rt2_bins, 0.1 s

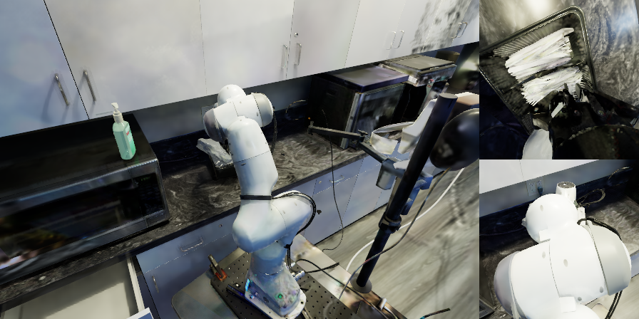R 551 -364 270, 0 0 -100, -73 68 0, 26. Camera -302 401 1071, 61 -55 -57, -66 -75 1

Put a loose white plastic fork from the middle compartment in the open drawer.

0 128 128 128 128 128 128 180
